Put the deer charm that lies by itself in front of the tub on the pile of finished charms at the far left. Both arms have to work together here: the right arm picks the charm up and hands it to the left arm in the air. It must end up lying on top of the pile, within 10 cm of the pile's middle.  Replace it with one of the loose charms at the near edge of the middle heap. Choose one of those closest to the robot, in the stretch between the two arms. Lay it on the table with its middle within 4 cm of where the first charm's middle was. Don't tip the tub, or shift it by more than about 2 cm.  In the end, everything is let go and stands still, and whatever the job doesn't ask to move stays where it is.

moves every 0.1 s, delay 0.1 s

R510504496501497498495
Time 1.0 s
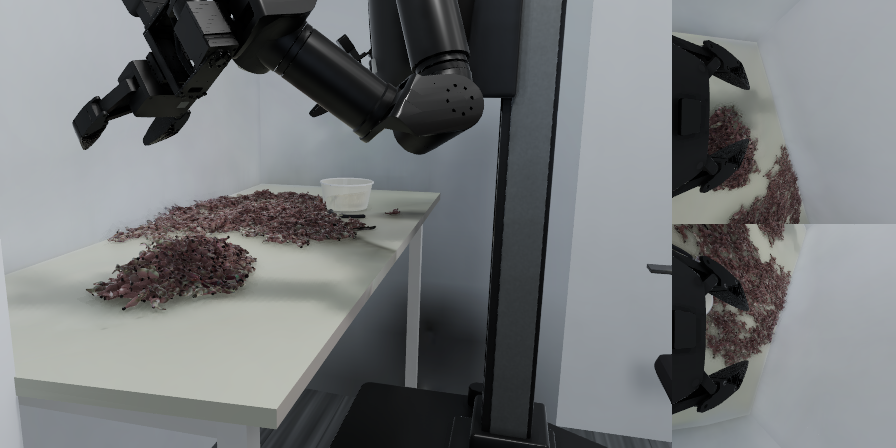C512 R478516685418556492490499599093e565511621 L417519471437560549562501579092e531507466

R519508492502494497495
R539516485503488493485e546490502
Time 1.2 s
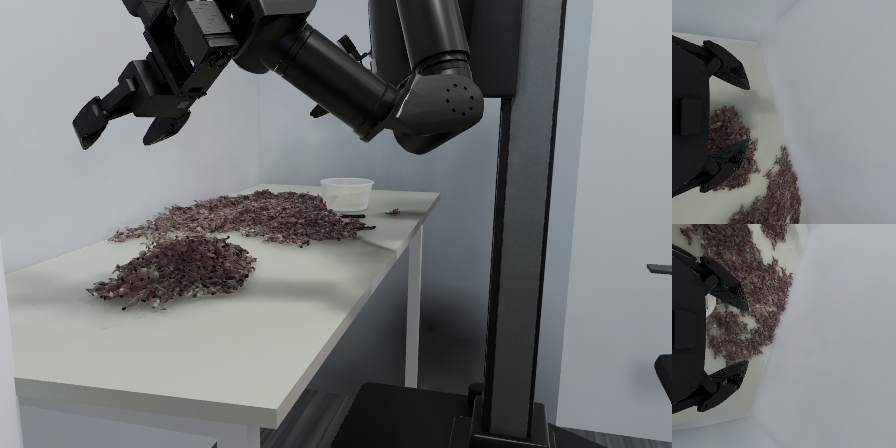C512 R481517683419558490486498599090e569510621 L417519471437560549562501579092e531507466

R553522479504484490487e561484502
R563528478505483488479
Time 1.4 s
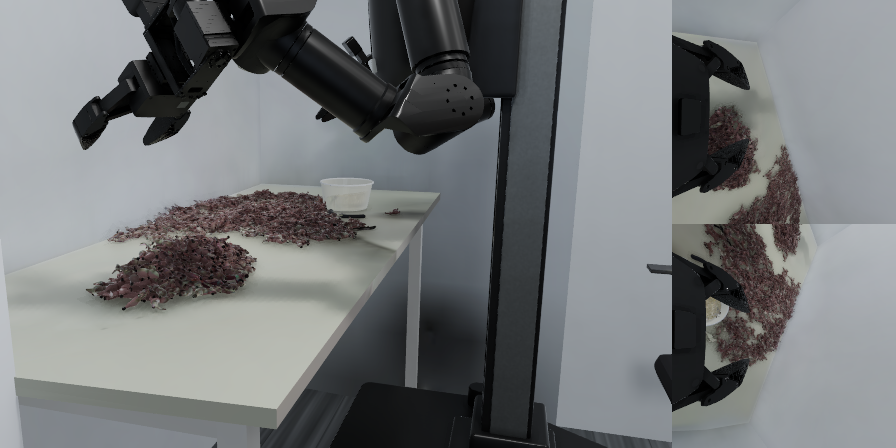C512 R490521679424563482474496596081e579508621 L417519471437560549562501579092e531507466

R562529476505483489485
R561531477504484489480e555473492
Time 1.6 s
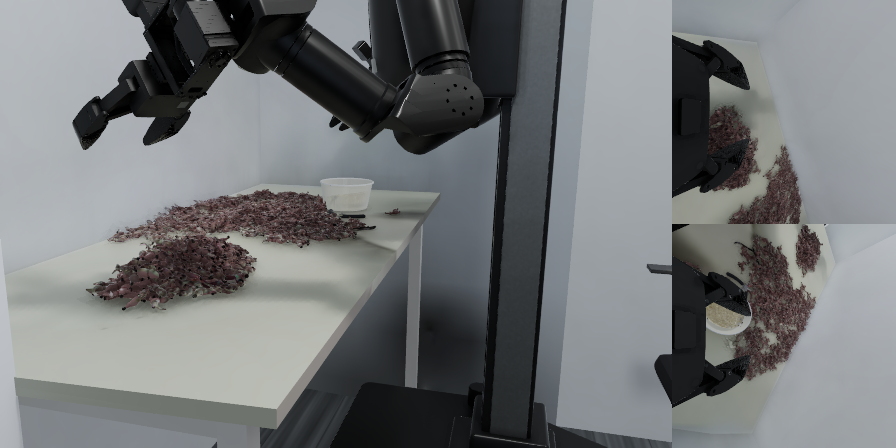C512 R502526674432569476461494592069e590504620 L417519471437560549562501579092e531507466

R561532477504484489486e556467494
R563534478505483488481
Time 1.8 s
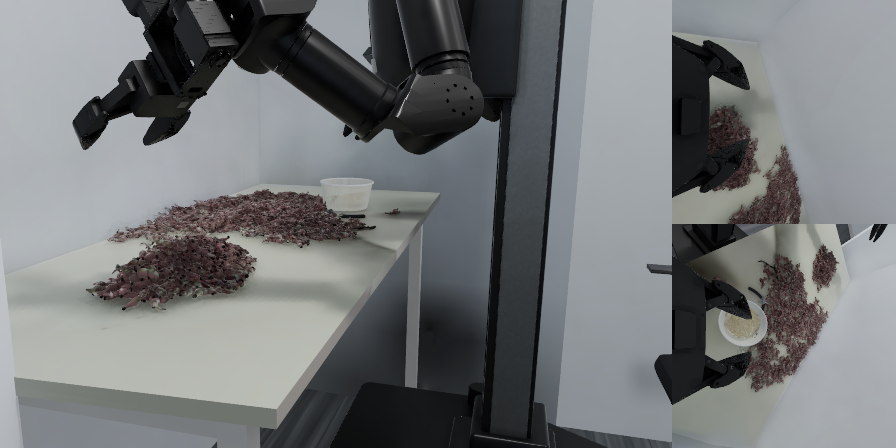C512 R510530670438573472453494588062e597500618 L417519471437560549562501579092e531507466

R561534477504483488486
R559534477503484489482e538465496
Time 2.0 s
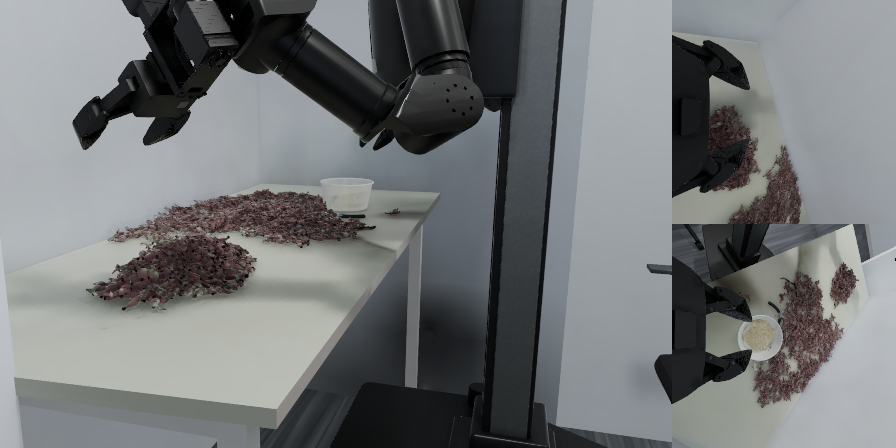C512 R525538664450580466439495579049e607492617 L417519471437560549562501579092e531507466

R558534477503484489487e537460499
R548527481502488490488
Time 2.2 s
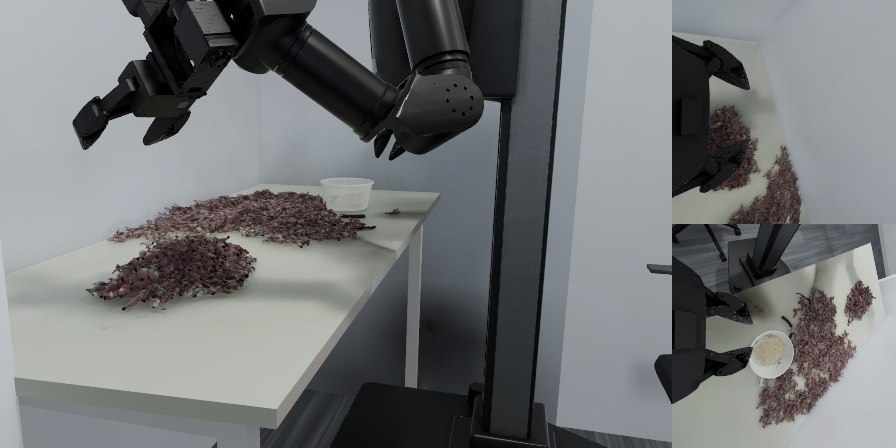C512 R536545660460584464430497571039e613486616 L417519471437560549562501579092e531507466

R533519486501492493493
R515509494501496498500e512483504
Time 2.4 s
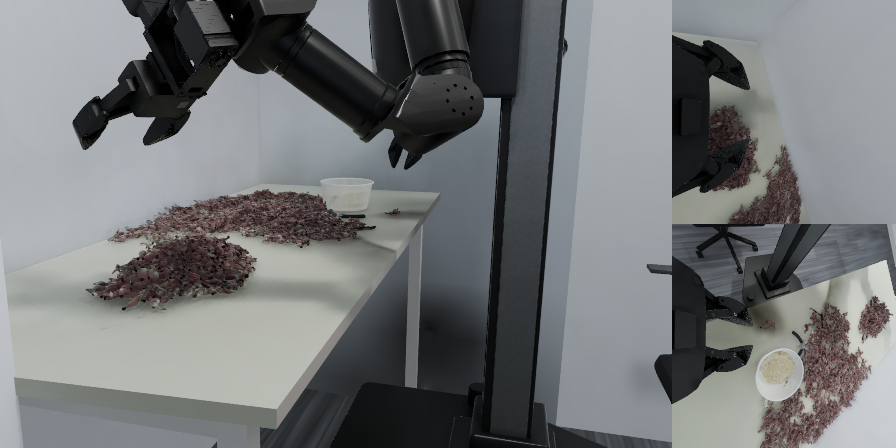C512 R543549658466586463425500566034e617481616 L417519471437560549562501579092e531507466

R506504497e508487505
R503501498
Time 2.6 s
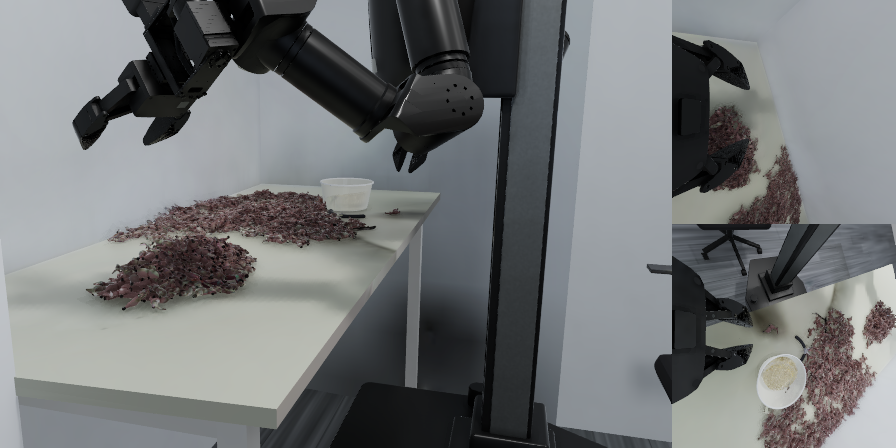C512 R544550657466586463425499566033e619480616 L417519471437560549562501579092e531507466

hold
hold
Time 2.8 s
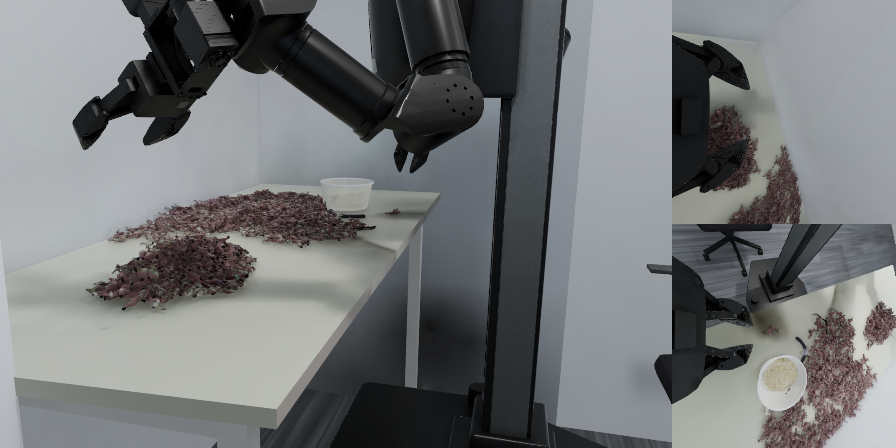C512 R545550657467587462425500566033e619479617 L417519471437560549562501579092e531507466

hold
R498503497500496500500
R497506495500493500500
R495512492500486499500e501487531
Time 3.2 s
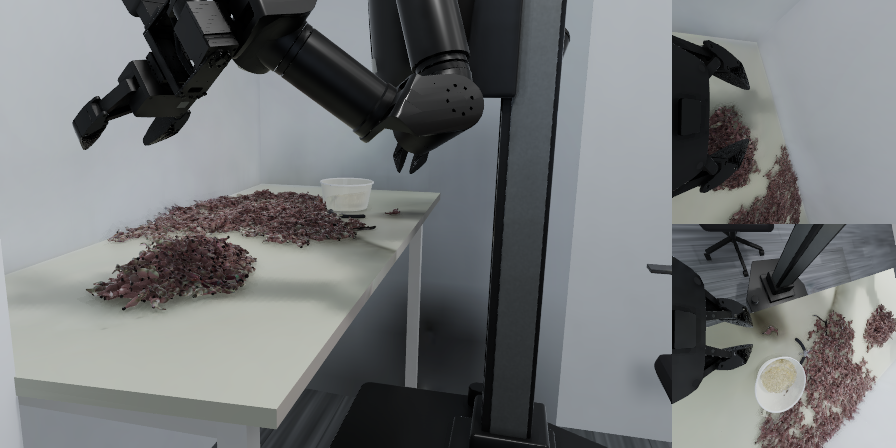C512 R544550656468586461423499563033e619478618 L417519471437560549562501579092e531507466

R492517488500479499500e498486541
R494520484499475499500
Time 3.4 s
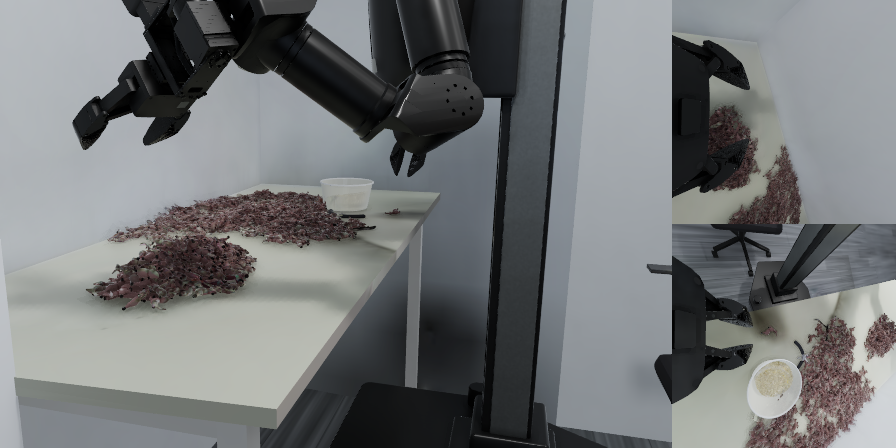C512 R542554654474587457413499550033e618476626 L417519471437560549562501579092e531507466

R493522484499476499500
R491520486500477499500
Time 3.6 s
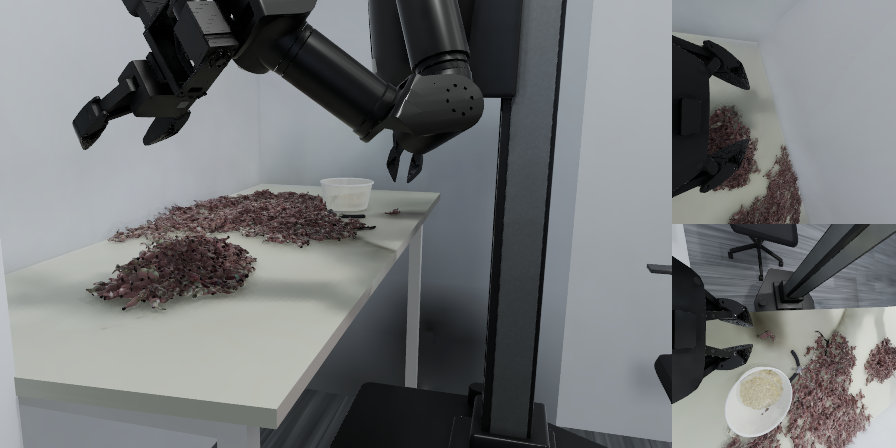C512 R541558651483587453406500534033e616476633 L417519471437560549562501579092e531507466

R490519486500477500500e480499537
R493514490500483500500e484496530
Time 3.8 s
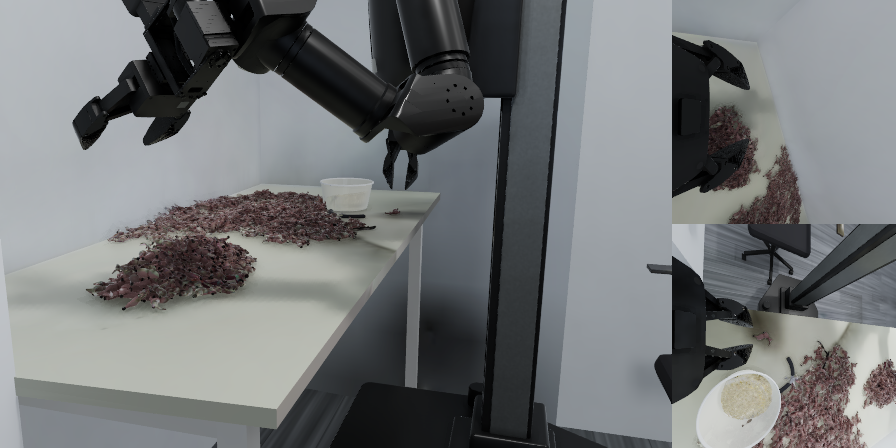C512 R539562648490586451402499519033e612476640 L417519471437560549562501579092e531507466

R497510493500488499500
R499506496500494499500
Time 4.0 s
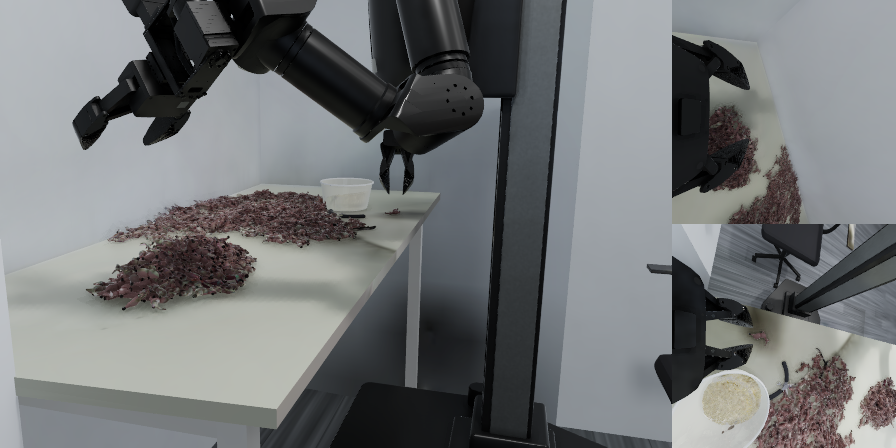C512 R538564646495587450400500510033e609476644 L417519471437560549562501579092e531507466

R499502500
hold
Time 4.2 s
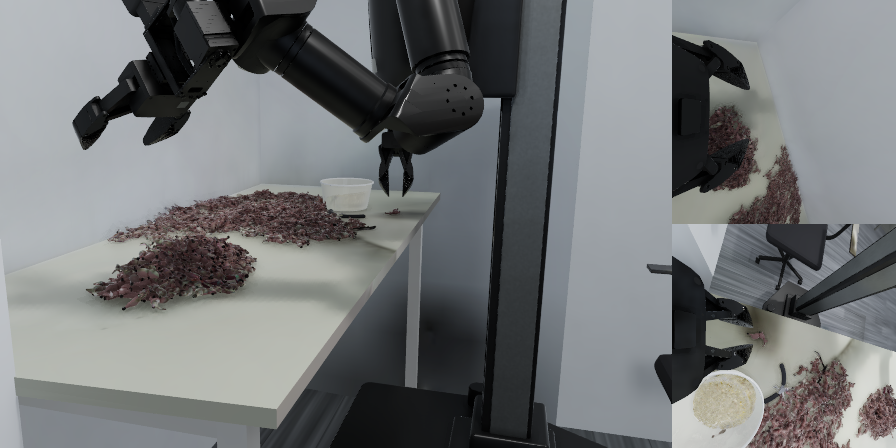C512 R538564646496586450400500508033e609476645 L417519471437560549562501579092e531507466

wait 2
R499510496
R498520490
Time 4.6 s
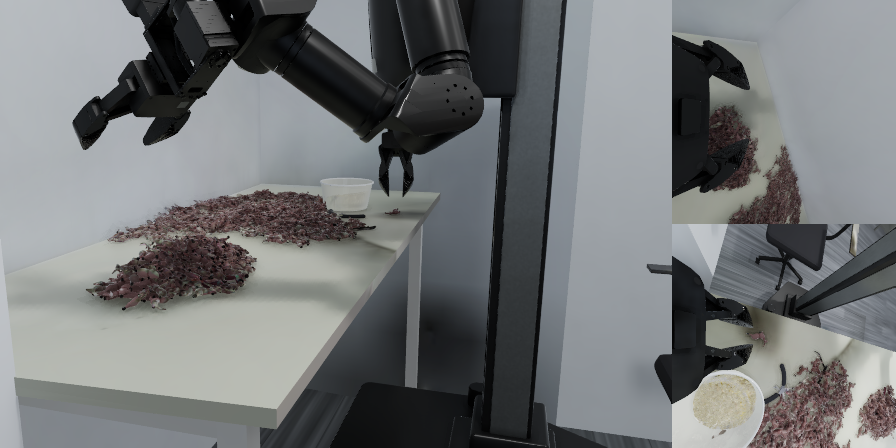C512 R538565646496587451400500508033e608477645 L417519471437560549562501579092e531507466

R498522487
R499519488
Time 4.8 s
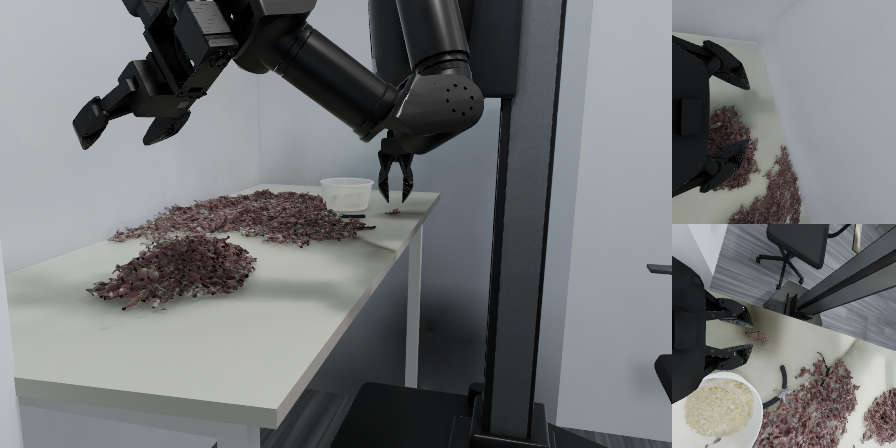C512 R538570643496587450400501508033e607478645 L417519471437560549562501579092e531507466

R499510493
R500502497
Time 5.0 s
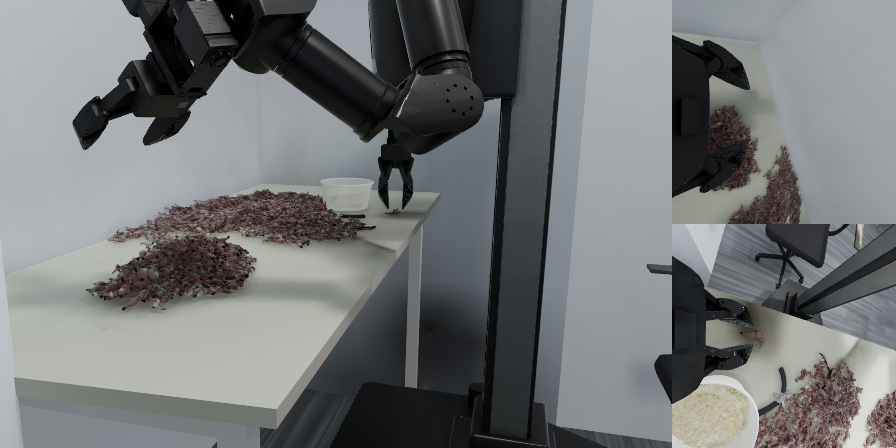C512 R538573641497587450400501508033e607479644 L417519471437560549562501579092e531507466

R499500500500500501468
R499501500500500501468
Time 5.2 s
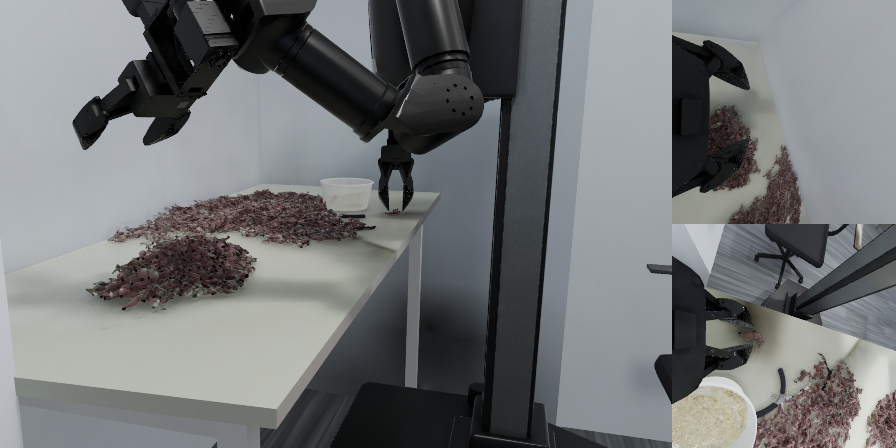C512 R538572641496587450400500508029e607479644 L417519471437560549562501579092e531507466

R500501500500501500476
R500501500500501500488
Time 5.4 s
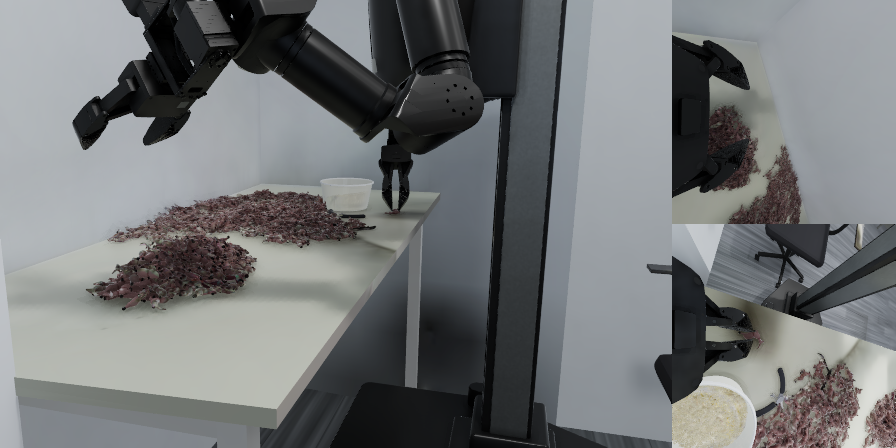C512 R537572641496587450400500508013e607479644 L417519471437560549562501579092e531507466

R500501500500501500488
R500501500500500500488
R500491498 L506502507502501498500
R500481497 L512504513504501497500
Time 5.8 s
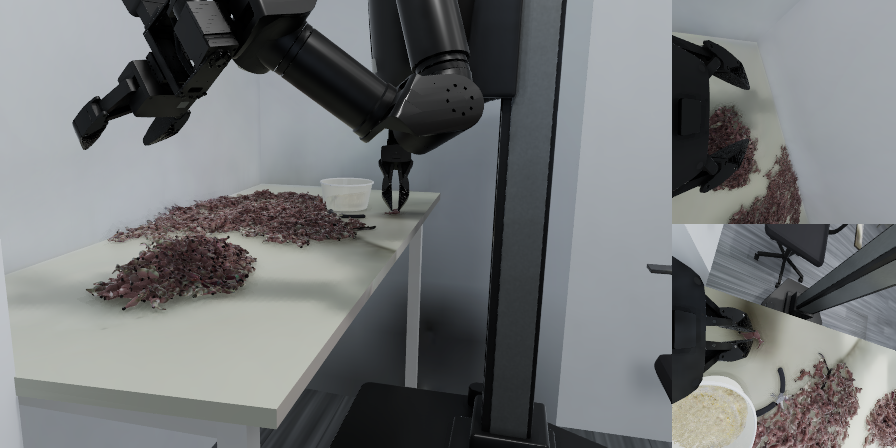C512 R537572641496587450400500508013e607479644 L418520472437560550562500579092e531507466

R492471479497502503490 L518506520506501495493
R486467462494504506490 L521508523507502494493
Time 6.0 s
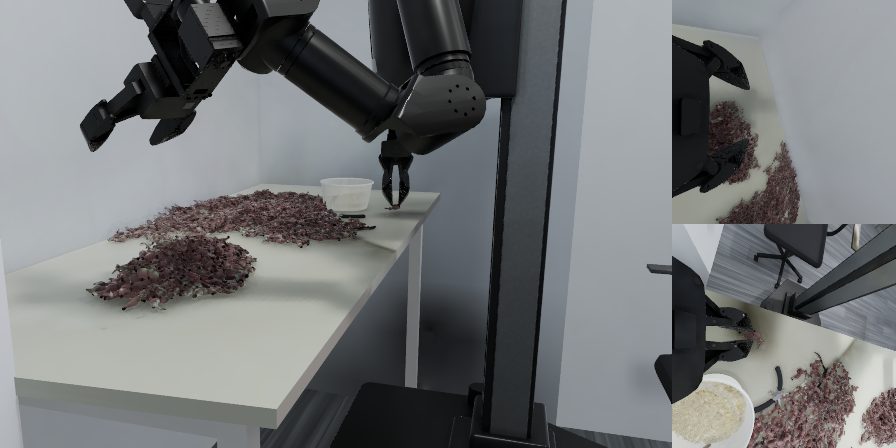C512 R537568640495586450400499509013e609478642 L420520474439560552562496578092e532507467

R482469448491504508490 L526509529508503493488e518498502
R480473446491504508490 L531511533510503492491e522498503
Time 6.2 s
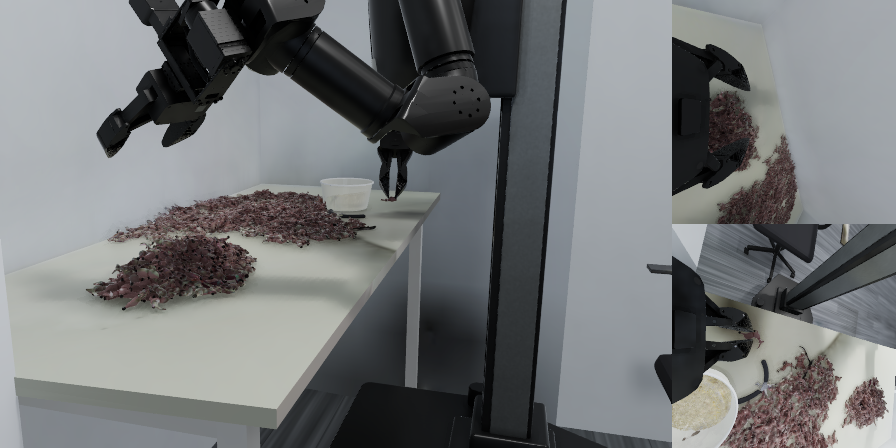C512 R533562631489583446401495512013e612478638 L425522479442559556563489577087e535507468

R475478444491505508490 L534512534510503492488
R471481443491505508490 L534512534510502492492
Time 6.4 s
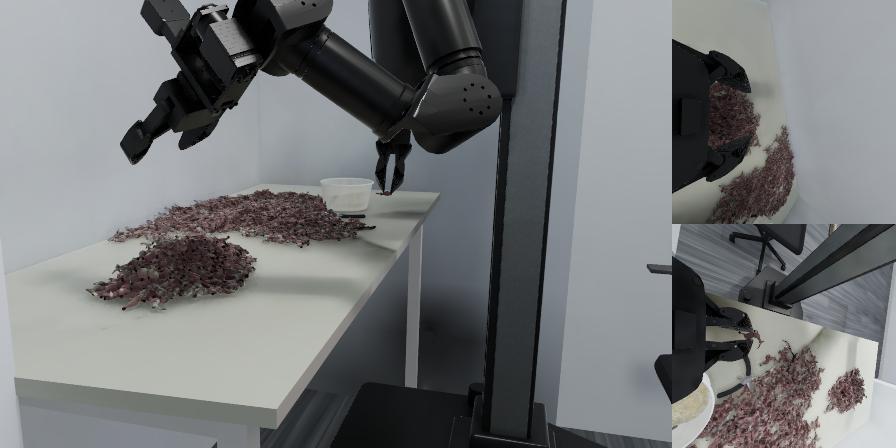C512 R528556618481578440402490518013e615479631 L433524488448558562564478574079e540507470

R468485443492504508490 L534512535511502491488
R466487443492503508490 L534512536511503491491e522496507
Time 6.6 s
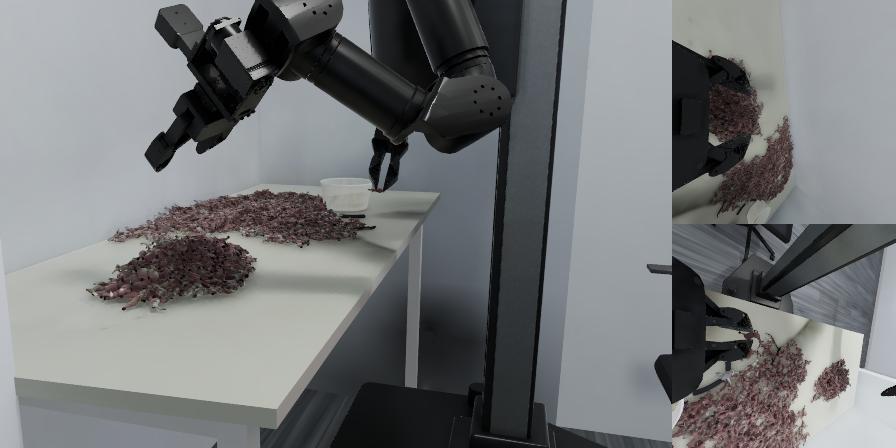C512 R522553607475574437403486522013e615481626 L439527494452556567563469571073e544507472

R464489444492503508490 L534511536511503491488e523495505
R462490445492504508490 L534512534510503491492
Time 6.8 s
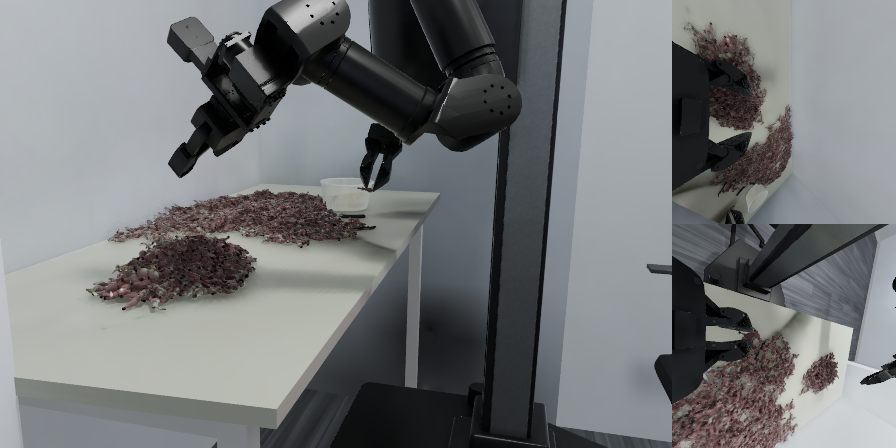C512 R517552599471570435404483524013e614484622 L444528500456554572563462568068e547506473

R461489445492504508490 L534512535511503491488
R462489445492503507490 L534512535511503491491
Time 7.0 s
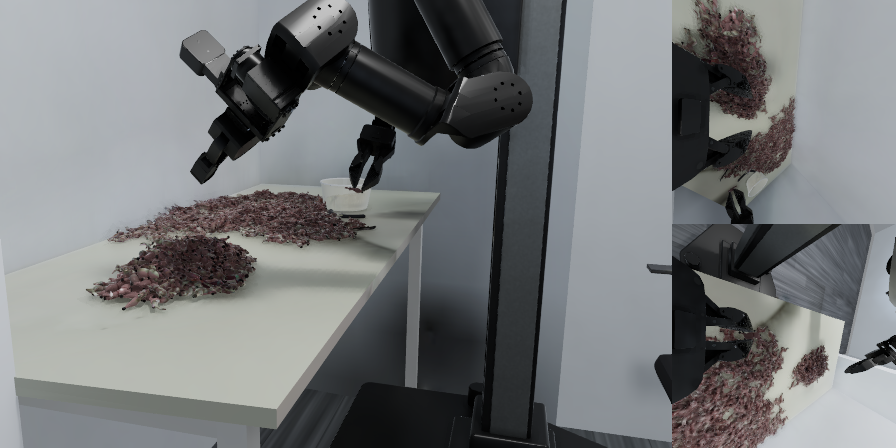C512 R509551588466565432406480528013e612487617 L451530507460551576562453563062e552505476

R462489446492503507490e485515494 L534511535511503491488e523492507
R461489446492504508490e485514500 L534511536511503491492e523490504
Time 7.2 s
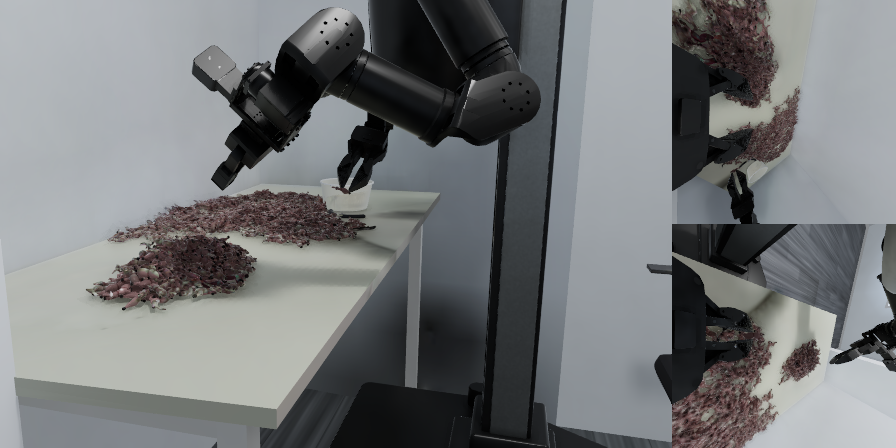C512 R499548575459558430409476534013e609491613 L459533516466546582559443556054e557504478

R465491445492503507490 L535513533510502491488
R465491444492503507490 L534512534510502491492
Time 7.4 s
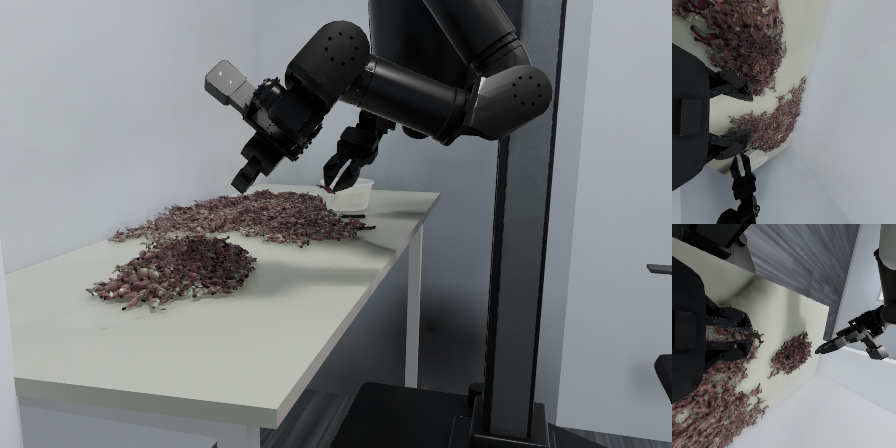C512 R492547565454553428411473537013e606495611 L465535523470542586557435551048e561502479

R464491447492503507490e477518493 L530511529509502492490
R465491448492503506490e475518499 L525509525508503493494
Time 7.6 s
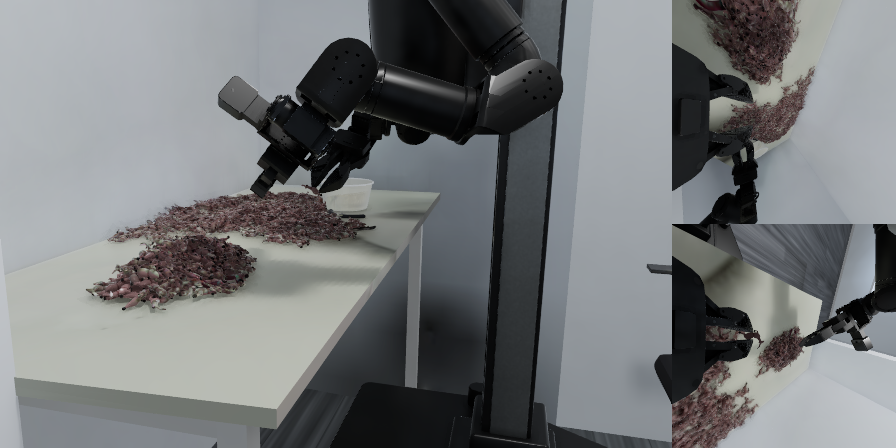C512 R484545555449546428414471542013e601498609 L471537529473537589554429546042e565500480

R476493460495501505490 L521508520506502494493
R483494470496500504490 L517506518505501495495
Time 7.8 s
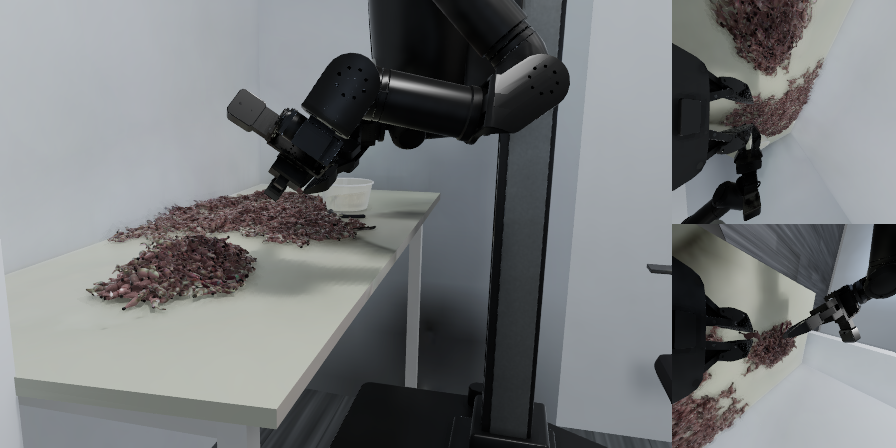C512 R479544546447542426416470544013e597501608 L475538533476534591552425542038e567498479

R491497487e491505506 L511504509503501497500
R497498496e496502510 L504502503e502497494
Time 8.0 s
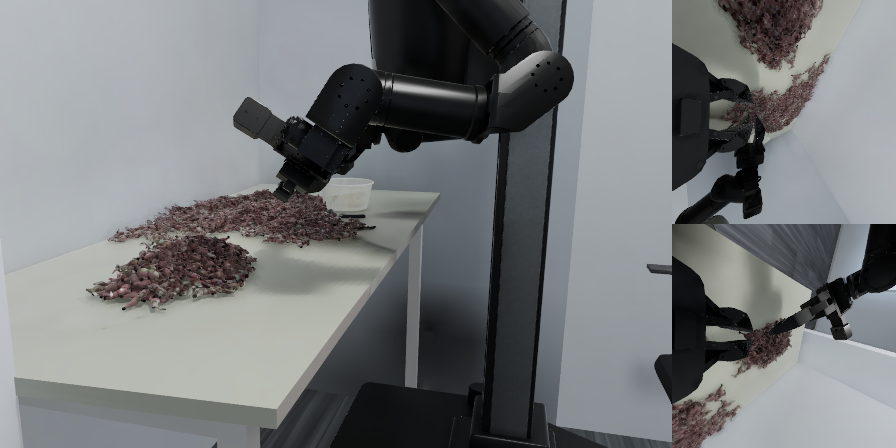C512 R477544543446539426416469545013e596502608 L478539535477532592550423540036e568498479

hold
R500498499
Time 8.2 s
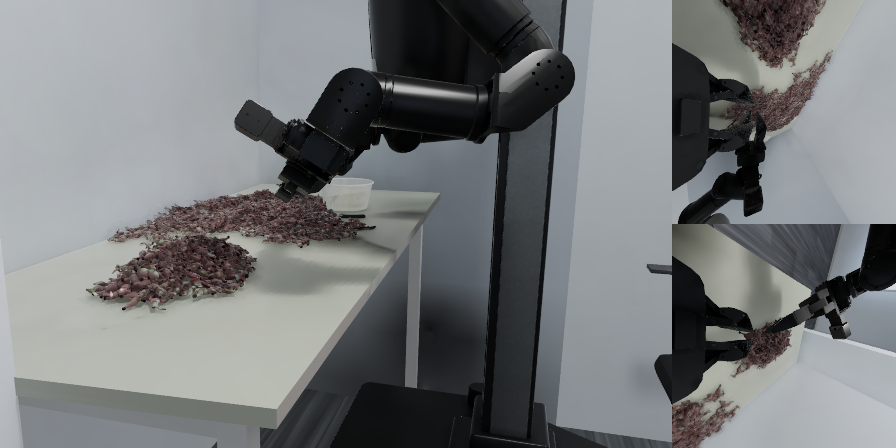C512 R477544543446540426416469545013e595502609 L478539535478532592550423539035e568497478

R499498499
R500498499
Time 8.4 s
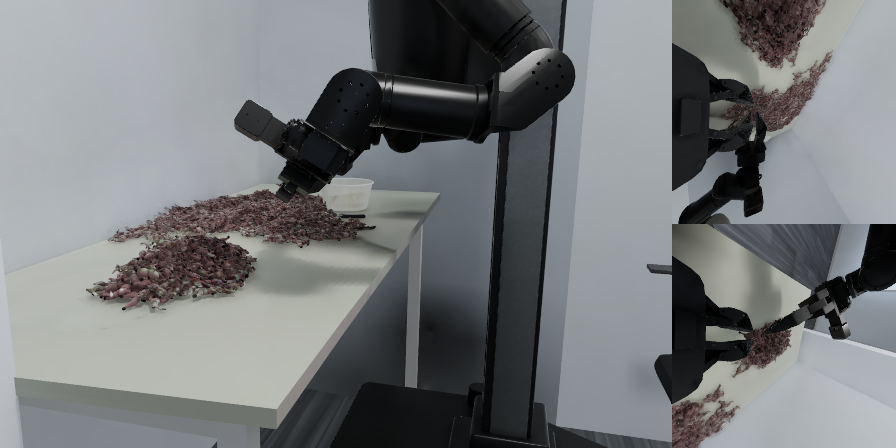C512 R477544543446540426416469545013e595502609 L478539535478532592550423539035e568497478

hold
hold
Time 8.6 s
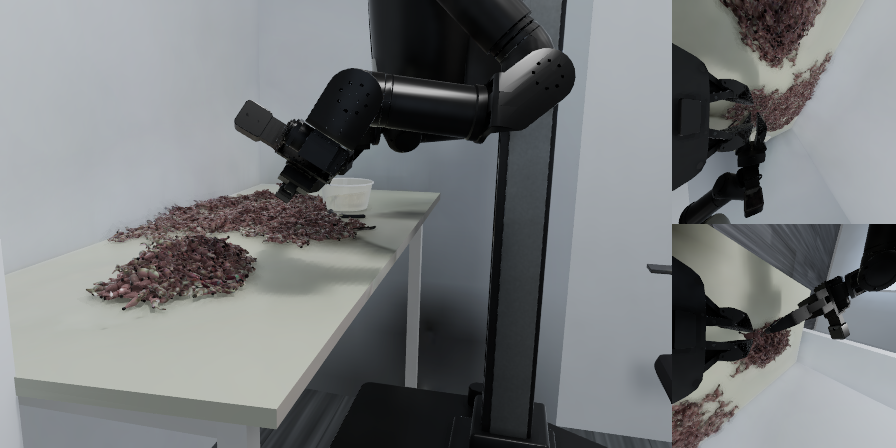C512 R477544543446539426416469545013e595502609 L478539535478532592550423539035e568497478

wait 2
L498506507500500500495
L496511514500500500495
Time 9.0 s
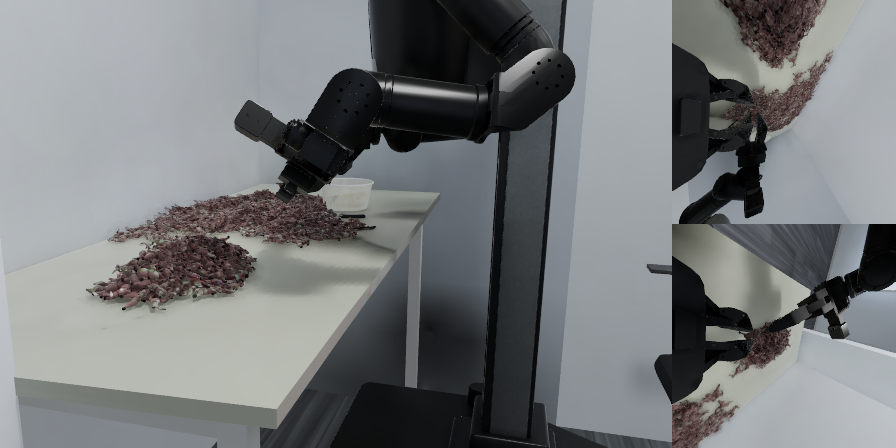C512 R477544543446539426416469545013e595502609 L478540536478533592550423539034e568498478

L496510517
L496506517e496500492
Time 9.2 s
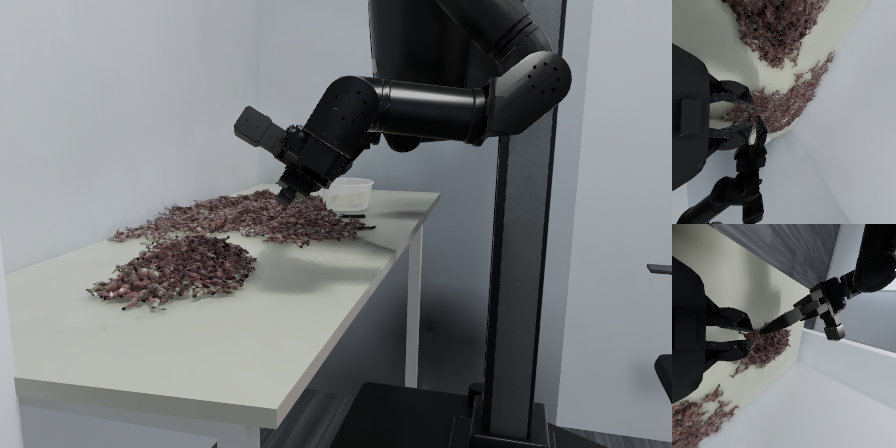C512 R477544543446539426416469545013e595502609 L477543539478533592550423539031e567498478

L498502509e497497484
L502502501
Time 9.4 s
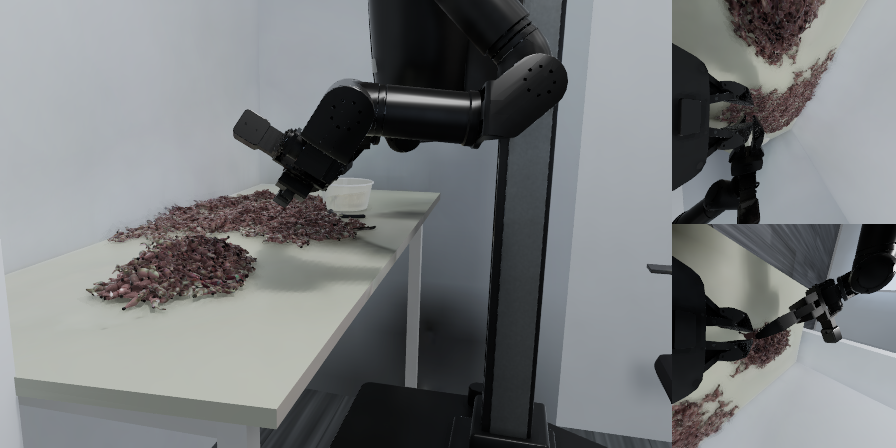C512 R477544543446539426416469545013e595502609 L476543542478532592550423539031e566498477

L501502499499500500469
L500500501500500500469
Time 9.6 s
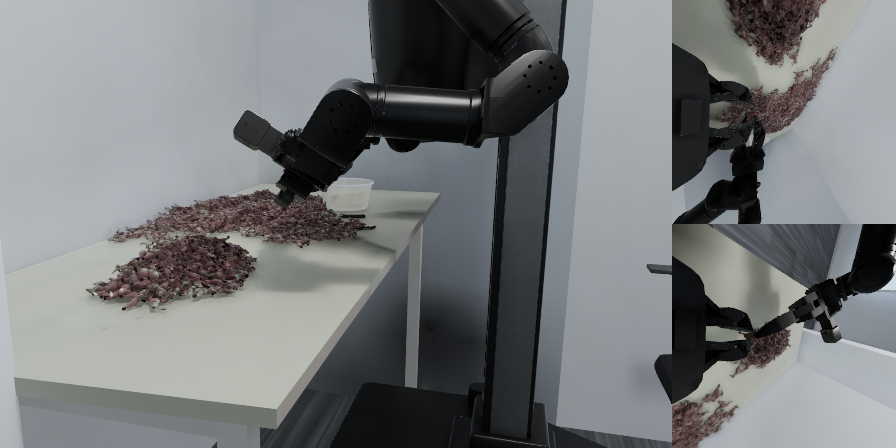C512 R477544543446539426416469545013e595502609 L476543541478533592550423539023e566498475

L500499501500500500478e498496487
L500499501500500500491e498496487
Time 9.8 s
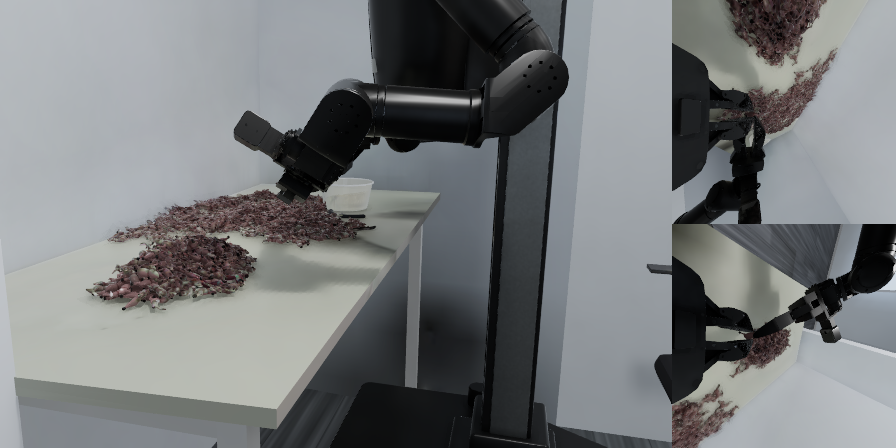C512 R477543543446539426416469545013e595502609 L476543542477533592550423540010e566497475

L501500500500501500491
L500500501500500500491
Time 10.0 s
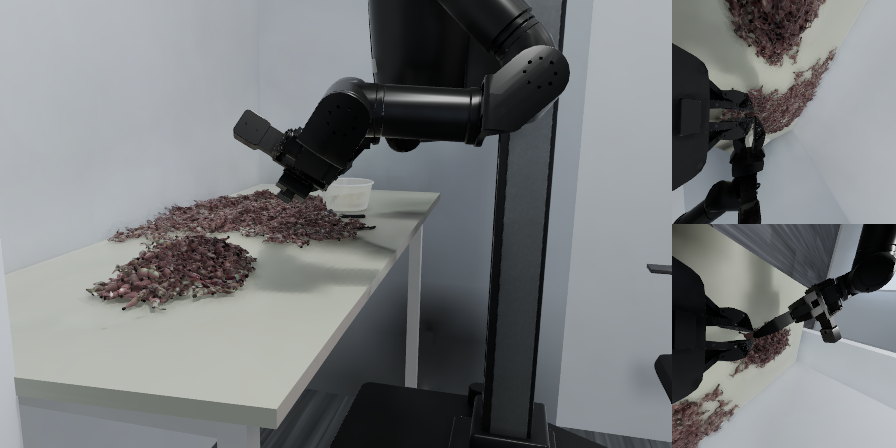C512 R477543543446539426416469545013e595502609 L476543541478533592550423540010e566497473

hold
hold
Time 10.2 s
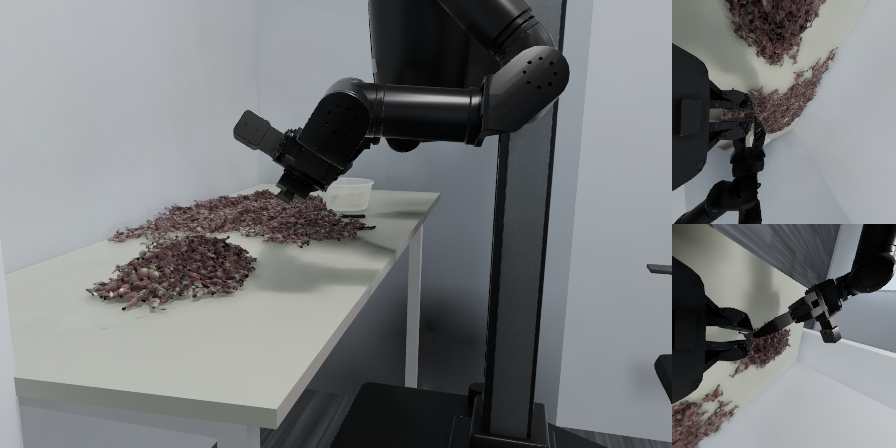C512 R477543543446539426416469545013e595502609 L476543542478533592550423540010e566497473

hold
hold
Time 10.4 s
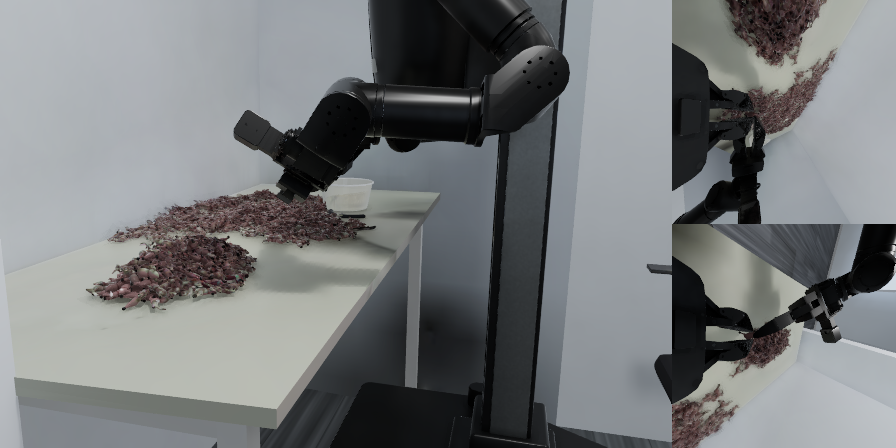C512 R477543543446539426416469545013e595502609 L476544542478533592550423540010e566497472

hold
hold
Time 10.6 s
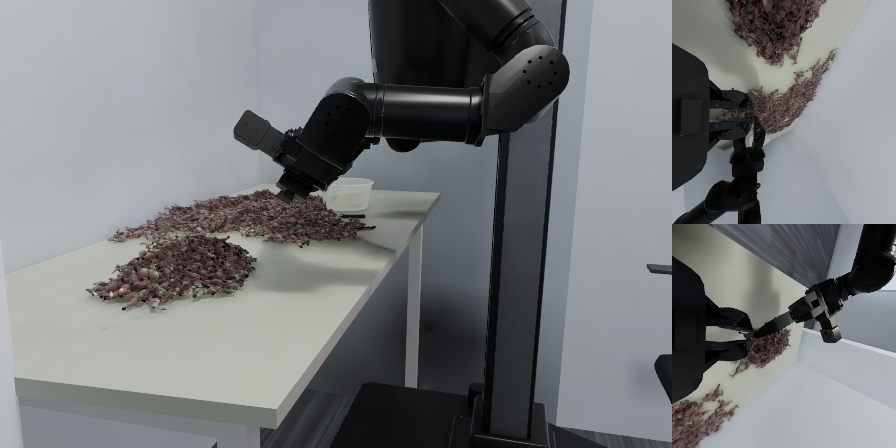C512 R477543543446539426416469545013e595502609 L476543542478533592550423540010e566497472

hold
R500500500500500500517
R500500501500500500517
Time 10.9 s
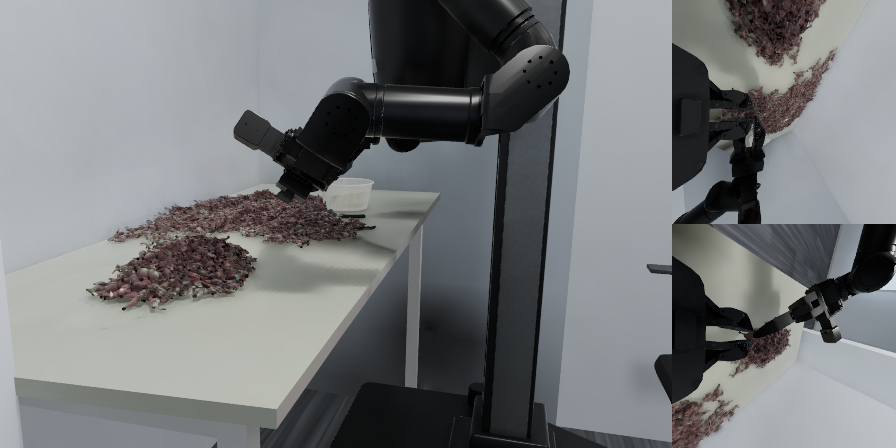C512 R477543543446539426416469545014e595502609 L476543542478533592550423540010e566497472

R501500501500500500515e499500512
R500500501500501500506e499500512 L500501498e498497491
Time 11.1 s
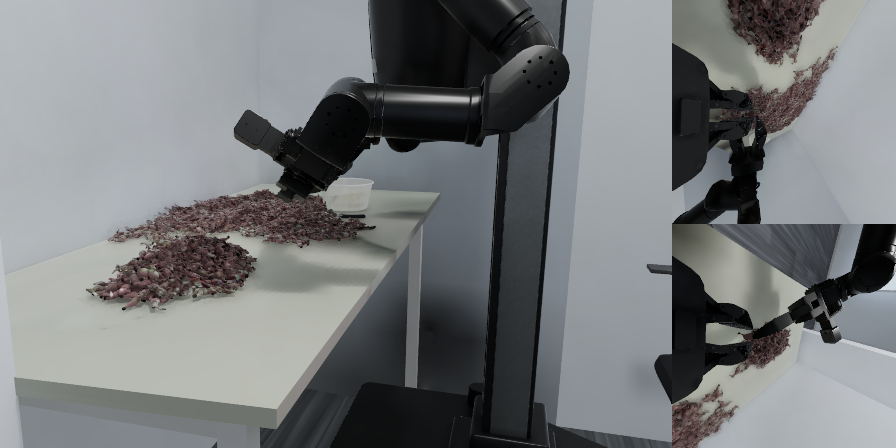C512 R477544543446539425416470545027e595502610 L476543542478532592550423539010e566497472

R504495507 L497500488e496495482
R508492513 L497500479
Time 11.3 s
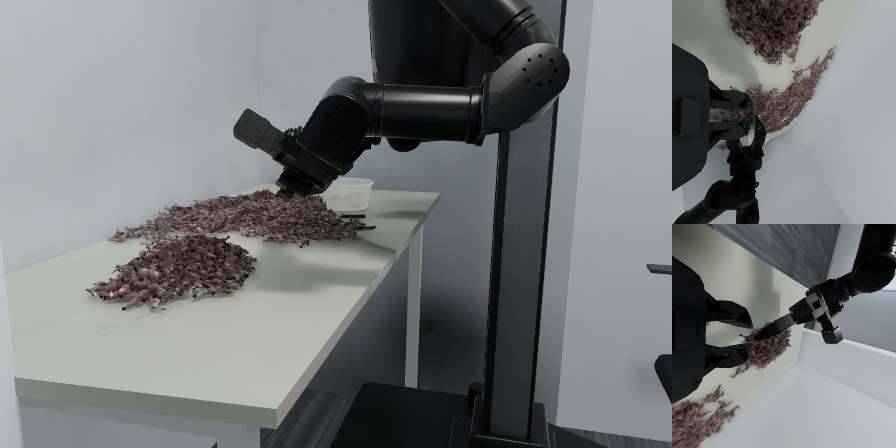C512 R477543543446539426416469545028e596502612 L476543541478532592550423539010e565496469

R518502526507497494500 L478502465497499497491
R526512535513493488500e504492532 L463504457495498495491
